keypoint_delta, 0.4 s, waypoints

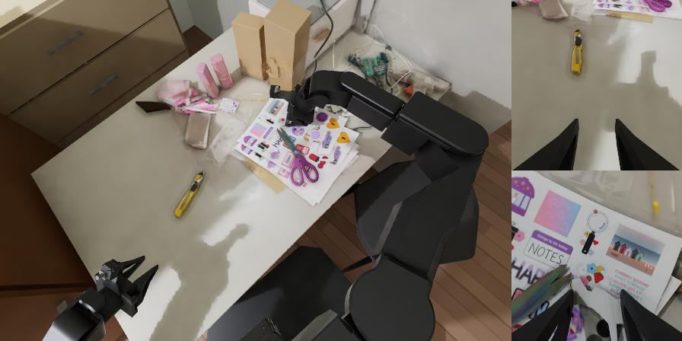R 43 694 451, -43 90 11, 17 -4 98, 48. L -306 625 24, 39 61 69, 87 0 -50, 38. Base. Camera 722, -8 92 37, 100 9 0

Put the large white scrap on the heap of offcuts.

R499488501498497510496496500 L500500500504500498496500502
